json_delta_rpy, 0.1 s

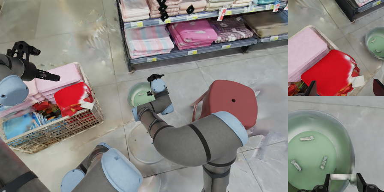R 659 34 212, 40 5 -92, 47 -87 15, 44. L 374 486 604, 48 0 -88, 0 -100 0, 87. Camera 87 -38 1171, 47 14 -87, 28 -96 0

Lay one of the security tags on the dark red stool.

{"right": {"position": {"x": -2.5, "y": -16.1, "z": 14.1}, "rotation": {"roll": -2.2, "pitch": 0.7, "yaw": 1.1}, "grip": 0.05}}
